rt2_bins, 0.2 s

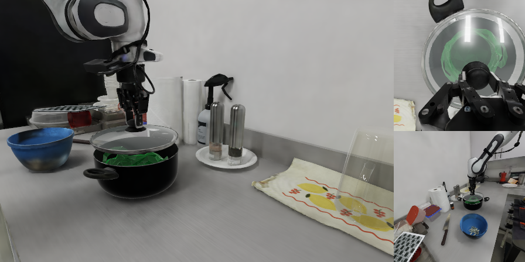R 586 4 189, 1 0 -100, 1 100 0, 46. Camera 239 -596 368, 68 68 -29, 71 -70 2

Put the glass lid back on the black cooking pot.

0 128 128 119 128 128 128 237
